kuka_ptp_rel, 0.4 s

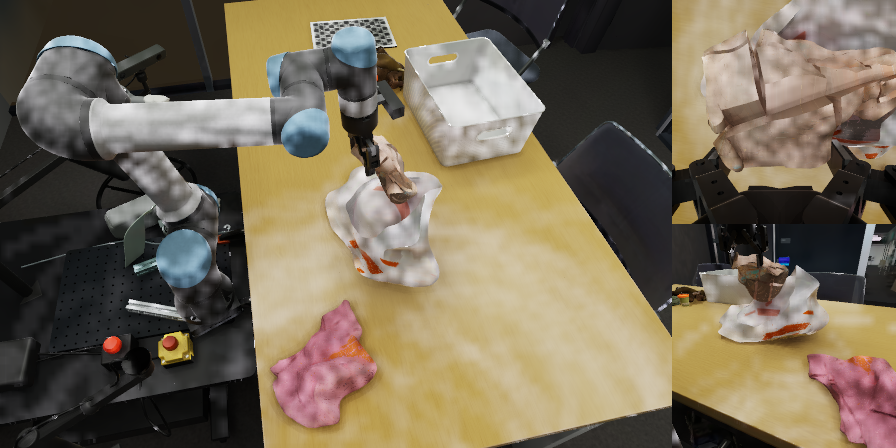R joints -207 -103 105 -97 -89 -15, 436 -64 234, 10 -2 -99, -20 -98 0, 77. Camera 6 -629 945, 32 50 -80, 84 -54 0

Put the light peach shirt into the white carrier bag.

PTP_REL {A1 -0.68, A2 -2.82, A3 6.31, A4 -6.15, A5 0.70, A6 -0.61}
GRIP(37.5)
